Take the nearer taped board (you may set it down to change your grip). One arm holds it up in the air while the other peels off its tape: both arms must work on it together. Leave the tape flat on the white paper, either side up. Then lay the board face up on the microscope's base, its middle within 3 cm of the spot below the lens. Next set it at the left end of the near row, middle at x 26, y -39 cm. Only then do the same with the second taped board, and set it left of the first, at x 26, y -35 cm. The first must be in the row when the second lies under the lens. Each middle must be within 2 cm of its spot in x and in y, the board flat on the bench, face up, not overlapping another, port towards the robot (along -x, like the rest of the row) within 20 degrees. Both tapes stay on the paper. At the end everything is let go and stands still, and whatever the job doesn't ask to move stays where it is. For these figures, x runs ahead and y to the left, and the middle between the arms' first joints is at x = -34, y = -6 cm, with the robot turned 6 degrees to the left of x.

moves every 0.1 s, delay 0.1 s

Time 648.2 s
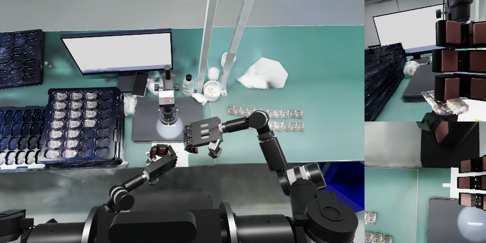C570 R533814326473554421453564560071e616782284 L470846333510594533455534417000e388796221

L498505510496494492500
L498504510496494492500
L498505512495493490500
L499504511496494492500
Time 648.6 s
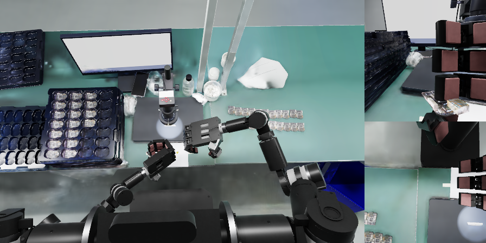C570 R533814326473554421453564560071e616782284 L469848337520594528469533411000e386796226

L499504510497494492500
L498505511496493490500
L498505510496495493500
L498504511496494492500
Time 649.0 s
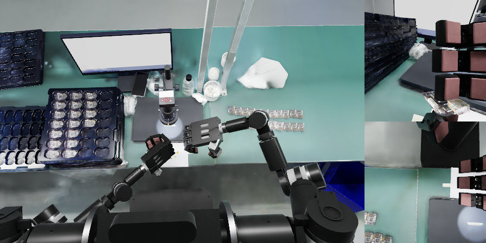C570 R533814326473554421453564560071e616782284 L468850342530592525483531407000e382797234

L498505512495493489500
L499504511497495492500
L499503511497495493500
L499504512496493491500e507498509
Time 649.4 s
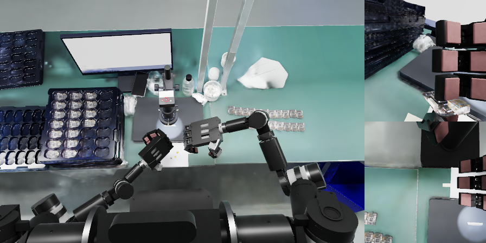C570 R533814326473554421453564560071e616782284 L467852346541588523496527404000e380796243

L499504511497494492500e509499504
L499503508497495493500
L499503509497495493500
L499503508497495494500
